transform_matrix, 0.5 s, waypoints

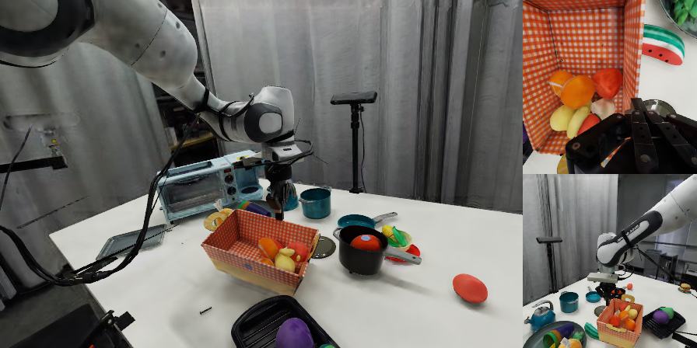R 638 -58 132, -11 5 -99, 95 30 -9, 2. Camera 174 -476 471, 67 67 -31, 66 -73 -15
matrix: -0.298 0.949 -0.108 0.638 0.951 0.305 0.055 -0.058 0.085 -0.086 -0.993 0.132; gripper: 0.002

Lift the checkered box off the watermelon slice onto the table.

matrix: -0.272 0.954 -0.126 0.622 0.958 0.281 0.064 -0.049 0.096 -0.104 -0.990 0.146; gripper: 0.048
